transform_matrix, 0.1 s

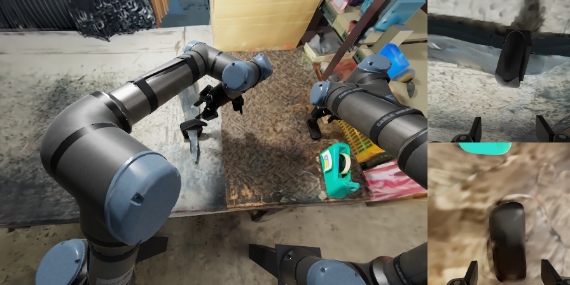R 595 -500 79, 0 0 -100, -5 100 0, 69. L 544 64 168, -9 72 -69, -98 -21 -8, 61. Camera 103 -35 761, 45 3 -89, 7 -100 0
right matrix: -0.999 -0.045 -0.003 0.595 -0.045 0.999 0.000 -0.500 0.003 0.000 -1.000 0.079; gripper: 0.069
left matrix: 0.201 -0.975 -0.094 0.544 -0.663 -0.206 0.720 0.064 -0.722 -0.082 -0.687 0.168; gripper: 0.061

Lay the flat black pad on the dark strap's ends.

right matrix: -0.999 -0.046 -0.003 0.595 -0.046 0.999 -0.001 -0.500 0.003 -0.001 -1.000 0.079
left matrix: 0.203 -0.975 -0.093 0.544 -0.661 -0.206 0.722 0.064 -0.723 -0.085 -0.686 0.179
